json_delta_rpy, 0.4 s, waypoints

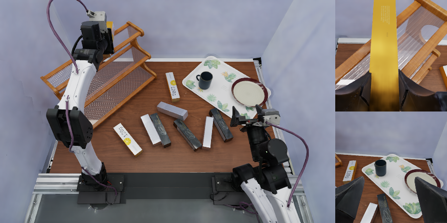R 214 -278 324, 98 8 18, 8 -100 4, 84. L 539 284 330, 92 3 -39, 3 -100 -1, 34. Camera -168 16 966, 49 -1 -87, 0 -100 1

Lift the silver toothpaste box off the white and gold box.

{"right": {"position": {"x": 39.7, "y": 67.7, "z": -46.7}, "rotation": {"roll": 0.8, "pitch": 14.5, "yaw": 13.5}, "grip": 0.84}, "left": {"position": {"x": -9.1, "y": -0.7, "z": 28.6}, "rotation": {"roll": -0.4, "pitch": -2.3, "yaw": 0.0}, "grip": 0.72}}
